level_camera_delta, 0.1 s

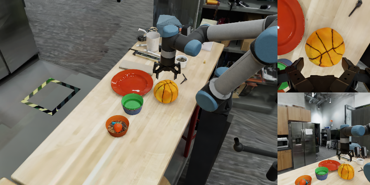R 147 903 1080, 0 100 0, 100 0 -5, 85. Camera 1051, 0 68 73, 100 0 0

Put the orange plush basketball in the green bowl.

R507501505500500500501
